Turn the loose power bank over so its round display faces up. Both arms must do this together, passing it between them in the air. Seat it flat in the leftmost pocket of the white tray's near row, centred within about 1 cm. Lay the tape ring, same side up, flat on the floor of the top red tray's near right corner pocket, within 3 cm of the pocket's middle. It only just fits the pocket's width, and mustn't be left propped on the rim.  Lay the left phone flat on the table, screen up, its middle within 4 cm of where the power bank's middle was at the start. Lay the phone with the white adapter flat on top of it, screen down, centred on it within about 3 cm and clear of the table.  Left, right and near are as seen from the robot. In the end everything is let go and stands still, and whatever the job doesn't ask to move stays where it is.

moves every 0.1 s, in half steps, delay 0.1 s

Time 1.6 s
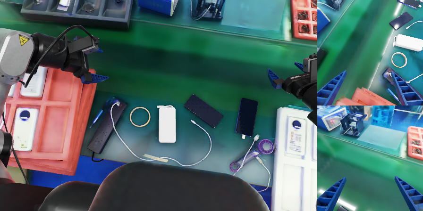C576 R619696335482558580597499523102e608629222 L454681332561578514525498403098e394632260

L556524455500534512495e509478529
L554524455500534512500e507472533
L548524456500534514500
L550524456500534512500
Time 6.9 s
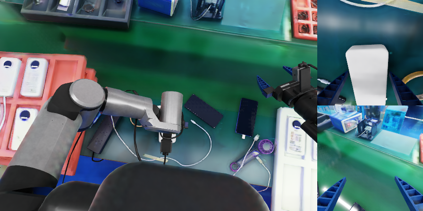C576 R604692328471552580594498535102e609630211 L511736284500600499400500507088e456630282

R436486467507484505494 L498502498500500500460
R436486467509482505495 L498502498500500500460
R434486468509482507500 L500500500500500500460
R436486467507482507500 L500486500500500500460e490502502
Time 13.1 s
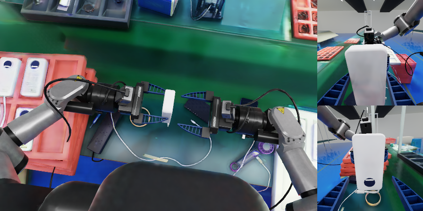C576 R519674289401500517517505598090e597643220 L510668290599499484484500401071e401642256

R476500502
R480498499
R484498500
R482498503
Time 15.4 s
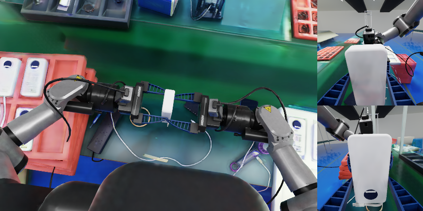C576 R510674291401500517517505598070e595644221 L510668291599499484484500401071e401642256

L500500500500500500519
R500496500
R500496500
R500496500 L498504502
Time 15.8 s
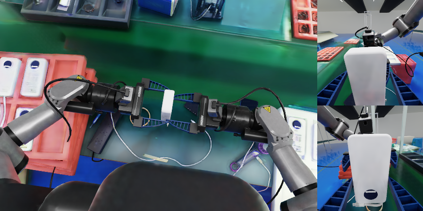C576 R510674291401500517517505598070e595644221 L510668290599499483483500401091e401642256

hold
R523500490 L476504504
R543504479 L453504507
R563514472499496494490 L439518513501500504500
R566516470496490488490 L439528513
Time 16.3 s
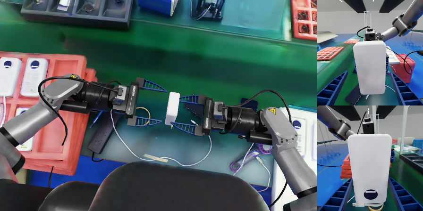C576 R515674288401500515515505599070e597643220 L504668291599499483483501401092e399641256

R568514471497484480490 L447542510502498512500
R566514472498480476490 L457556509503496522500
R566514470500478474490 L466564505504496528500
R566514470500476474490 L472568502503498530500
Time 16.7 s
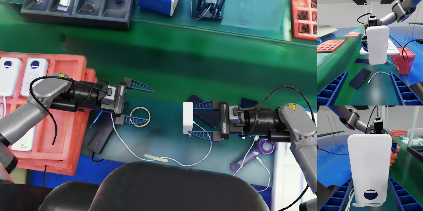C576 R526676282401510505506505600070e602637221 L495675293598507484484501401092e396639255

R566514472502476475490 L474566502503498530505
R567514474502478475490e527444530 L474564504505498530505e490490498
R568514471504478473490e527440528 L474566504505498530505e491492497
R570514469504476473490 L475564506505496530500
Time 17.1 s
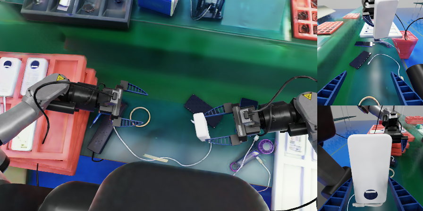C576 R538679275404526488489504599070e607628226 L490689294595529486485500401096e394636255

R568512469506476475490 L474566502505498530500
R568512471506476475490 L474564502505498530500
R570512469506476475490 L476560502503498530500
R570512469508476474490 L478554501503498530500
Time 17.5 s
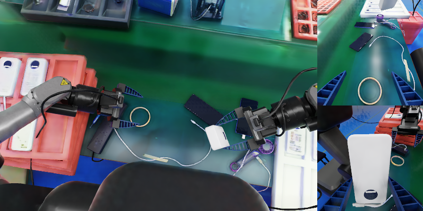C576 R552681269414543474472503596070e611618230 L484703295587549490488500401098e392633256

R570510469509478476490 L482546503505498530500
R568510467510476476490 L484538500505498530500
R570510467510476476490 L488530500503500530500
R566508468511476478490 L490526500503500530500
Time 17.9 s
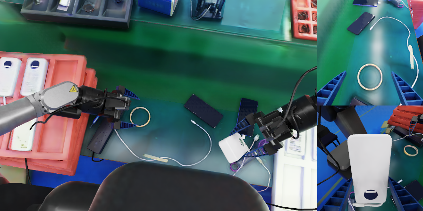C576 R567684261430561462455503589070e614607232 L480714296572569493491499400098e392627261

R568510467513476480490 L492518501504500528500e511474531
R568510467515476479490e512448484 L492516499504500528500e512478528
R568510467515478479490e511446482 L494514501505500530500
R569508465513478480490 L494510501505502530500
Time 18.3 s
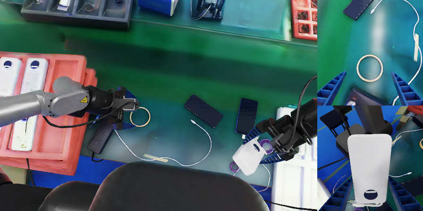C576 R580686255446574458440502580070e616599229 L478718297556583496494499400098e395622268

R568510467515476481490 L498508498502502528500
R568512467517476481490 L500510498502500528500
R568516465517478481490 L500510498503500520500
R567518463516478483490 L500510498502502512500
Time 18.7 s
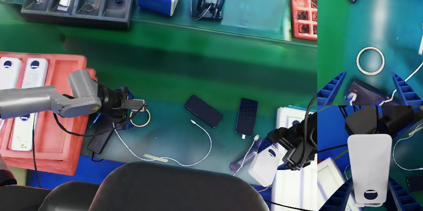C576 R593689250464585461427501569070e618591223 L476720297538592498495500400098e400620274

R565522464516478485490 L498508498499500508500
R565524464518478485490
R563528464518476485490
R563530462518476485490
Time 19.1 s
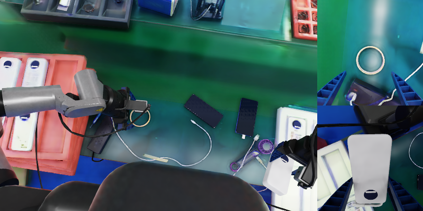C576 R605694244479593468417500555070e619584215 L476721297534594498495500400098e402620275

R559534465518478487490
R559536463519478489490
R557538465521478489490
R557540463521478489490
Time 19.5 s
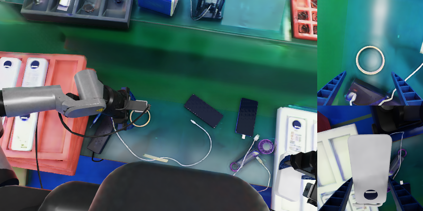C576 R615700240490597479409500542070e618580210 L476721297534594498495500400098e402621275

R551542466519478491490
R547540466519478493490
R533522477511488494490
R531518477507492495490
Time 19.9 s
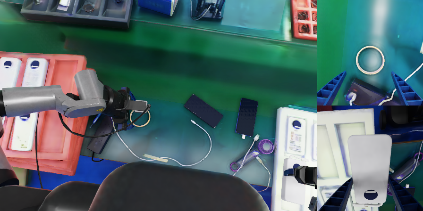C576 R623709236497600495403499525070e618578207 L476721297534594498495500400098e402621275

R530522487512490496490
R526516482505494495490
R520514483
R519518493
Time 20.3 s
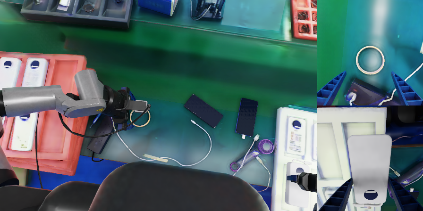C576 R628713232500600500402500520070e618580206 L476721297534594498495500400098e402621275

R517512493
R515510492
R517510491
R513508492
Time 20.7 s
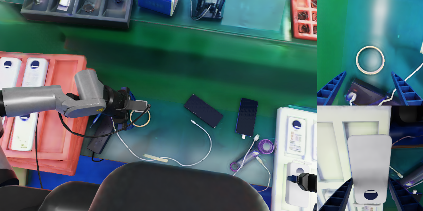C576 R630715232500600500402500520070e619582206 L476721297534594498495500400098e402621275

R515506494
R515508494
R515508494
R515508494
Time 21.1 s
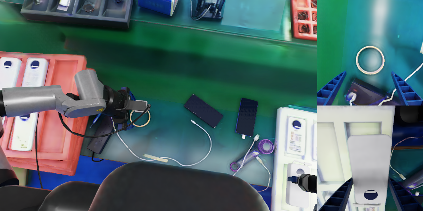C576 R631717231500600500402500520070e619584207 L476721297534594498495500400098e402621275

R515508494
R515508492
R511504494
R509500495
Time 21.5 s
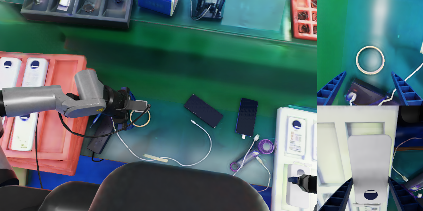C576 R632719230500600500402500520070e619585207 L476721297534594498495500400098e402621275

R510500497
R510500497
R510498497
R508498497
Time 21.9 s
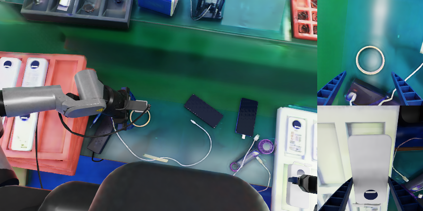C576 R632719230500600500402500520070e619585207 L476721297534594498495500400098e402621275

R508498497
R506498497
R504498499
hold
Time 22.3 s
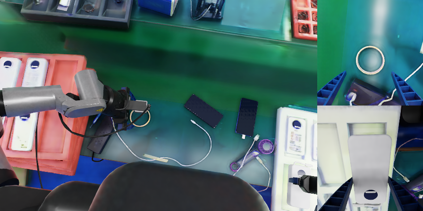C576 R633719230500600500402500520070e619585207 L476721297534594498495500400098e402621275

hold
hold
R504508487 L504520499
R509516476 L510540497
R505526477498500502490 L511546494500502498500
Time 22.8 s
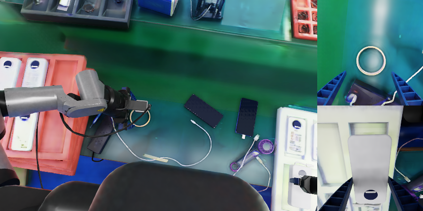C576 R634719230501600501402501519070e619585207 L477722297534594499495500400098e403621275

R497532490 L509542495
R496522501 L504524497
R496516501 L505518495
R498518500 L508520499
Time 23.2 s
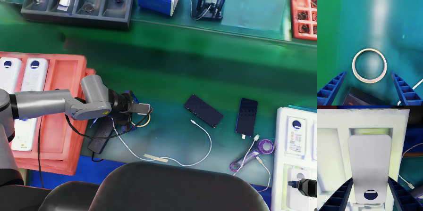C576 R635724227500600500402500520070e619590207 L478730296534594498494500400098e406627275

R496520501 L508522497
R496518501 L506520497
R496514501 L506516497
R496514501 L506512497
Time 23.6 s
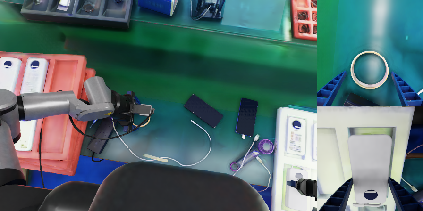C576 R635727227500600500402500519070e620592207 L480734296534594498494500400098e408629275

R496514499 L506512499
R496516499 L504512499
R496510501 L504512497
R496506499 L504512497
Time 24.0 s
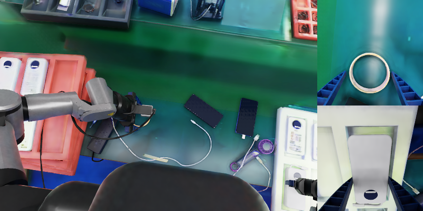C576 R635729227500600500402500520070e620594208 L481736296534594498494500400098e410631275

R498502498 L504506497500500498460
L502502498500500498460
R498502498 L500500498500500500460
R498502498 L498500500500498500460
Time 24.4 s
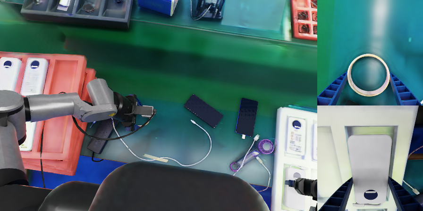C576 R635729227500600500402500520070e620595208 L481738296535594498494500400085e410632275

L498500500500500500460
hold
hold
hold
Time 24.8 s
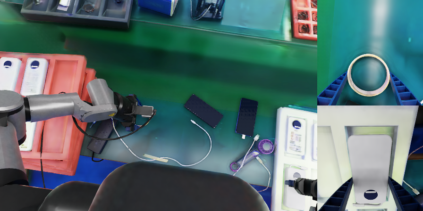C576 R635729227500600500402500519070e620595208 L481738296535594498494500400085e410631275

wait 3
R498502500500502500514 L498474500
R498502500500502500510 L496446501
R498500500500500500508 L497428505
R501498504 L494424503
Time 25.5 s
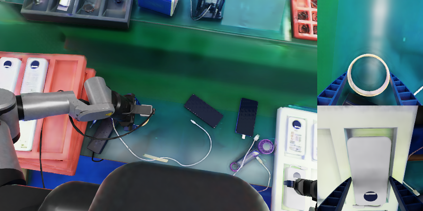C576 R634730226500600500402500520079e620595208 L480733295535594498495499400085e408629275

L492424501
L496450503
R500472502 L482438499
R500446502 L464412489500500498490
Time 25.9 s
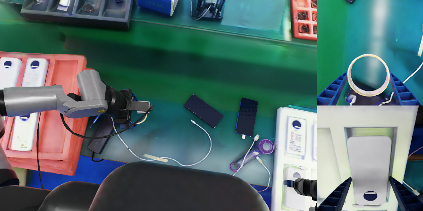C576 R634729227500600500402500520079e619593207 L478718295535594498494500400085e401619275

R495416509500498500500 L445402486e431432462
R482402517500494500500 L434412478502500498490e431430448
R469420533500488500500 L433436474
R458448541500486500500 L440450479500500498490
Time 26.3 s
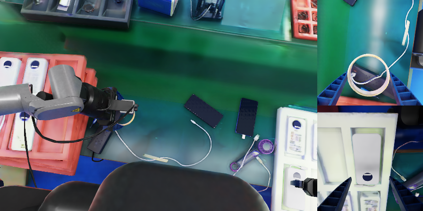C576 R632713228500600499402500517079e618580206 L467701291536593498494500400085e389606268

R447474549502484502500 L446460478499500496490
R447488551502484500500 L444464478
R445500551500484500500 L442468477
R441506552500482502500 L440470479500498498490
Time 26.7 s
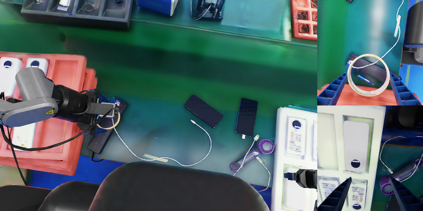C576 R624708236501600499400501509079e617576205 L456693287538593498494500400085e382595259

R441508552500484502500 L438476481
R443508549500484502500 L434480482
R441508552502482502505 L434486482500500498490
R443508551502484502505 L432490480
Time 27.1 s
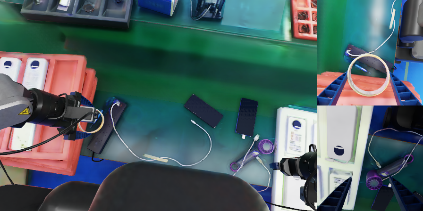C576 R613709246501600499400501497079e619581209 L444688283539592498494500400085e378584249

R441508550500484502500 L429496483
R443508551500484502500 L429500485500496498490
R443508551502484502500 L431506488
R445508551502484502500 L433510488
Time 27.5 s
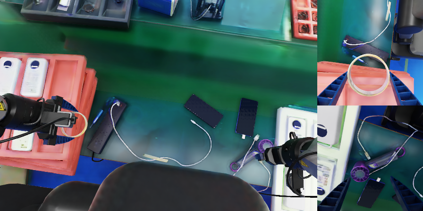C576 R603711255500600499401500486083e619588214 L430686280541591498493501400085e378576241

R443508549500482502500 L448508490
R445508551500482500500 L454508493500498498490
R447508553502484500500 L465506493
R447508553502486500500 L469506493
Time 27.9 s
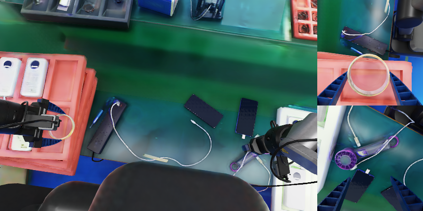C576 R590713266500600499404500473083e618597222 L418688278542591499494501400085e378573238

R447508551500486500500 L477504493498500498490
R447508551500484500500e480546540 L479504495
R447508551502484500500e478546540 L485504496500498498490
R447508551502484502500 L489502496
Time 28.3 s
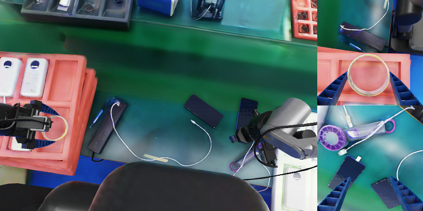C576 R581714274500600499407500464083e615605230 L414688277542591498495501400085e378573238

R447508549500484502500 L488502498500500498490
R447508551500486500500 L488502498
R447508549500484500500 L490502498500500498490
R447508549500484500500 L491502497
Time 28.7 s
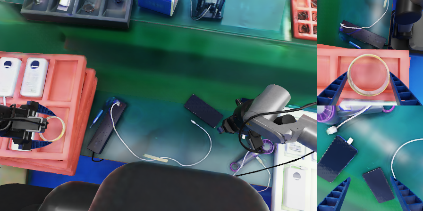C576 R569716285500600500412500452083e608613240 L411689277544590499495501400085e378573237

R450508546500486500500 L494502499
R452508544500484500500
R475506524500490500500
R481504519500492500500
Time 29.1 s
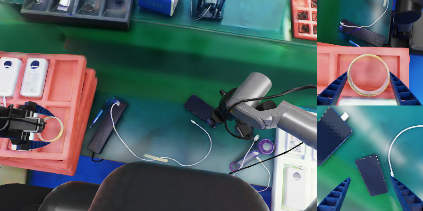C576 R560717294500600500418500443083e601617248 L410689276544590499495501400085e378573237

R479506521500488498500
R480502515500492500500
R486502512500492500500
R486504514500486500500
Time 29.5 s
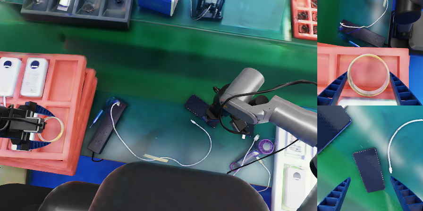C576 R556718297500600500422500438083e598618252 L410689276544590498495501400085e378573237

R487502510500490500500
R491502507500492500500
R491504509500488498500
R487504510500486500500
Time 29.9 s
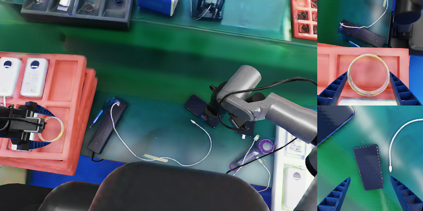C576 R554718299500600500427500432083e596619253 L410689276544590498495501400085e378573237

R489502510500484500500
R491502509500484500500
R491502507500486500500
R491502507500490500500
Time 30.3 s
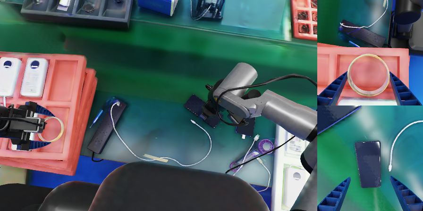C576 R552719301500600500434500425083e594619255 L410689276544590498495501400085e378573237

R491502507500492500500
R493502505
hold
hold
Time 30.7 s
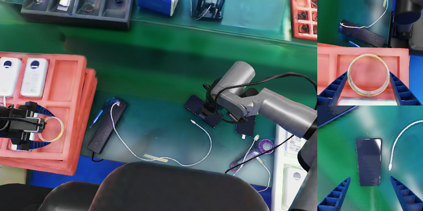C576 R551719302500600500439500421083e592619256 L410689276544590498495501400085e378573237

hold
R500522502 L501510504500506500490
R501544504 L499518508500514500490
R502552500498502498500 L499520508500510500490
R502548498 L499518506
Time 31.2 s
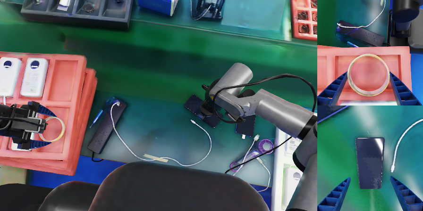C576 R551724303500600500439500421083e590622257 L410691277544590496490500401085e377576239

R502538500 L498514502
R504532497 L498514498
R502526498 L496510499
R500522498 L494506499
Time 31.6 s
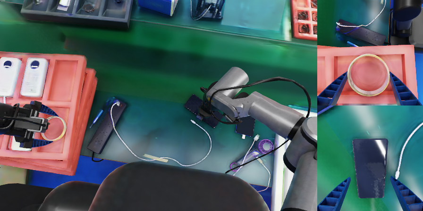C576 R551731303500600500438500421083e587626257 L410694278544590496489501401085e377578241

R500518498 L494504501501500504490
R502516500 L496504501
R502514498 L500506500501500508490
R502514498 L500510502504500512490
